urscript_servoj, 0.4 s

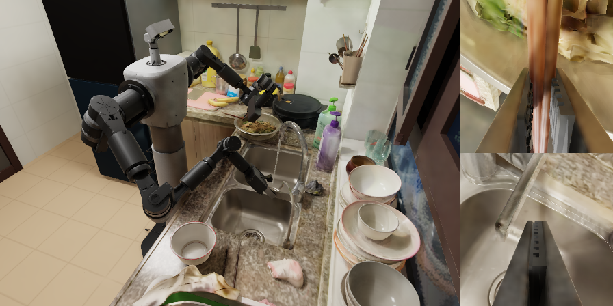R joints -33 63 28 -105 24 84 35, 618 -220 60, 72 5 -70, 34 -89 29, 0. L joints -133 -67 145 -112 -89 131 -112, 321 347 79, -57 16 -80, 28 -88 -37, 10. Camera 746 -1068 842, -28 78 -56, 94 34 0
servoj([-0.5755, 1.0987, 0.4885, -1.8318, 0.4136, 1.4635, 0.6122]) # right
rq_move(255) # right
servoj([-2.3137, -1.1774, 2.5333, -1.9515, -1.5611, 2.2841, -1.9519]) # left
rq_move(223) # left

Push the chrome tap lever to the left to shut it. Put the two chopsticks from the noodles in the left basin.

servoj([-0.2516, 0.8668, 0.2109, -2.0461, 0.6594, 1.4256, 0.8391]) # right
servoj([-2.4640, -1.2750, 2.4923, -1.8159, -1.5618, 2.2779, -1.9880]) # left
rq_move(255) # left
